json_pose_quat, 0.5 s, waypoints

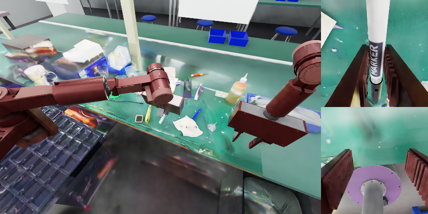R 505 -301 100, 0 1 -100, -47 -88 0, 49. L 687 -25 52, 28 -13 -95, 43 90 0, 11. Base. Camera 293 -1 544, 65 0 -76, 0 -100 -1
{"right": {"position": [0.505, -0.301, 0.100], "rotation": [0.002, -0.970, 0.242, 0.003], "gripper": 0.049}, "left": {"position": [0.687, -0.025, 0.052], "rotation": [0.152, 0.220, 0.963, -0.034], "gripper": 0.011}, "base": [0.000, 0.000, 0.000]}

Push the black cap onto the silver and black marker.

{"right": {"position": [0.503, -0.301, 0.080], "rotation": [-0.001, -0.971, 0.241, 0.004], "gripper": 0.050}, "left": {"position": [0.694, -0.012, 0.019], "rotation": [0.153, 0.205, 0.966, -0.031], "gripper": 0.000}, "base": [0.000, 0.000, -0.001]}
